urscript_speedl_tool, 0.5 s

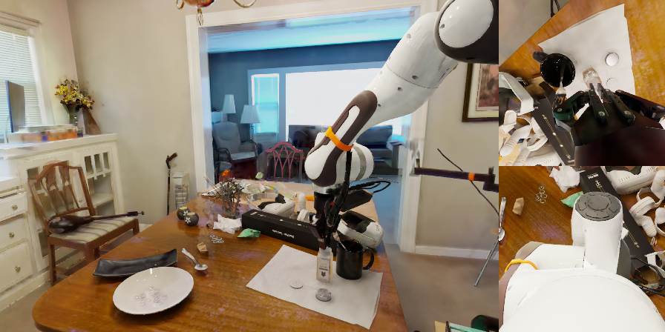R 226 415 826, 0 100 0, -77 0 -64, 14. Camera 535, 0 20 98, 100 1 0

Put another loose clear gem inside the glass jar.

speedl(in_tool([-0.002, 0.000, 0.002, 0.00, 0.00, 0.00]), a=5)
rq_move(162)
